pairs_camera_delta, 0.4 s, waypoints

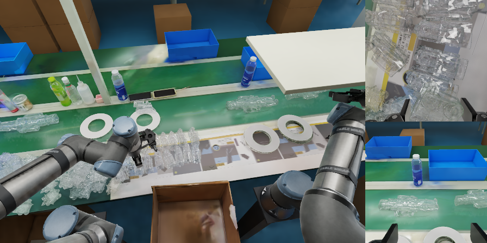R 623 -115 781, -13 -30 95, 99 -12 9, 88. L -213 166 910, -8 49 87, 43 80 -41, 65. Camera 960, 0 -63 -77

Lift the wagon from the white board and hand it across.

L: position x=+39 y=-111 z=+69 rotation rx=+14.1 ry=+6.8 rz=+32.5 grip=-40
